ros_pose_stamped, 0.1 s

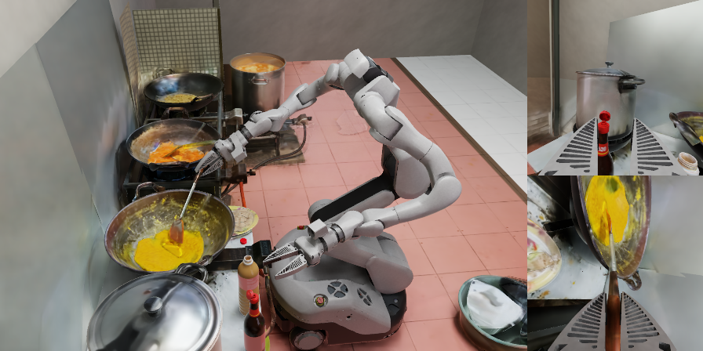R 630 -94 281, 81 28 -51, 46 23 86, 24. L 395 540 318, 88 46 -7, 47 -88 5, 57. Camera 534 1568 1382, -9 -82 -56, -99 11 0
right_pose: {position: {x: 0.6301, y: -0.0942, z: 0.2809}, orientation: {x: 0.479, y: 0.725, z: 0.393, w: 0.302}}
right_gripper: {position: 0.0236}
left_pose: {position: {x: 0.3954, y: 0.5398, z: 0.3184}, orientation: {x: -0.705, y: -0.193, z: -0.667, w: 0.147}}
left_gripper: {position: 0.0573}

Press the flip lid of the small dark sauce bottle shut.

right_pose: {position: {x: 0.6292, y: -0.0932, z: 0.2772}, orientation: {x: 0.478, y: 0.726, z: 0.392, w: 0.301}}
right_gripper: {position: 0.0000}
left_pose: {position: {x: 0.3975, y: 0.5535, z: 0.3200}, orientation: {x: -0.694, y: -0.185, z: -0.676, w: 0.166}}
left_gripper: {position: 0.0584}
